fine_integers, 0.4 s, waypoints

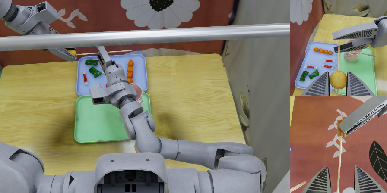R 585 115 284, 92 38 0, 0 0 100, 57. L 570 211 297, 9 -57 -82, -99 -17 0, 38. Camera -236 -16 1149, 58 -2 -81, -4 -100 0
58540,11493,28448,9975,14896,14982,5703,56955,21111,29703,20418,-17279,6428,3838

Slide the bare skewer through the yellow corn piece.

60165,3336,28532,10679,14080,14132,5749,56956,21113,29702,20409,-17287,6415,2634
